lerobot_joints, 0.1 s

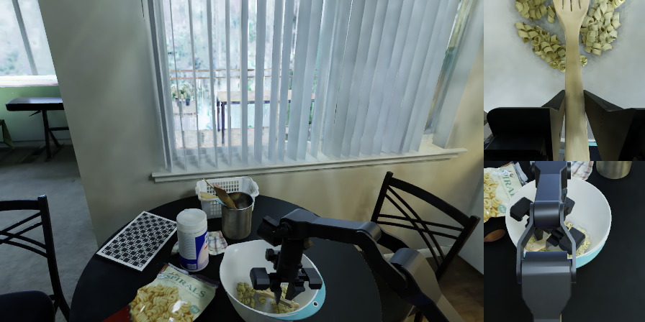R joints 27 145 123 -69 -10 34, 415 244 142, -9 15 -98, -13 -98 -14, 18. Camera -98 517 818, 87 -26 -41, -28 -96 2
{"j1.pos": 26.8, "j2.pos": 144.6, "j3.pos": 122.8, "j4.pos": -69.2, "j5.pos": -10.2, "j6.pos": 33.7, "grip.pos": 21}

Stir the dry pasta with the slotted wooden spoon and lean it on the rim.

{"j1.pos": 26.8, "j2.pos": 143.1, "j3.pos": 120.6, "j4.pos": -66.2, "j5.pos": -11.3, "j6.pos": 45.0, "grip.pos": 0}
